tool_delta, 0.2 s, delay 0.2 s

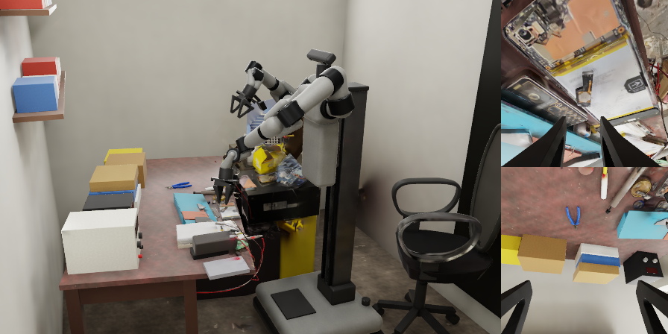R -63 493 2046, -52 83 -20, 37 1 -93, 89. L -110 774 1719, -11 94 -33, 94 -1 -34, 28. Camera 822, 0 34 94, 100 0 0

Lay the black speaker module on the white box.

L502501510501501501499
